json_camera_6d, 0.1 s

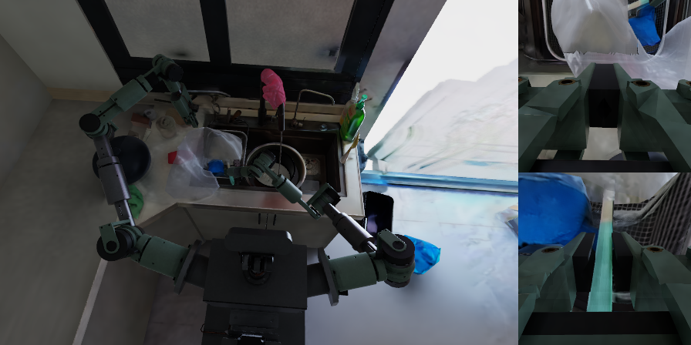R -141 -5 1391, -38 -1 92, 92 -5 38, 14. L -287 -219 1255, 16 48 86, -8 88 -48, 0. Camera 1439, 1 -48 -88
{"right": {"position": [-0.141, -0.005, 1.391], "rotation": [-0.042, -0.999, -0.027, 0.923, -0.049, 0.383], "gripper": 0.014}, "left": {"position": [-0.287, -0.219, 1.255], "rotation": [0.985, -0.009, -0.175, -0.077, 0.875, -0.477], "gripper": 0.000}}

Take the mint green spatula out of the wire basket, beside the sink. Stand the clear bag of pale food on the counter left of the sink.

{"right": {"position": [-0.140, -0.005, 1.391], "rotation": [-0.042, -0.999, -0.027, 0.923, -0.049, 0.383], "gripper": 0.006}, "left": {"position": [-0.283, -0.219, 1.253], "rotation": [0.984, -0.009, -0.179, -0.079, 0.874, -0.479], "gripper": 0.040}}
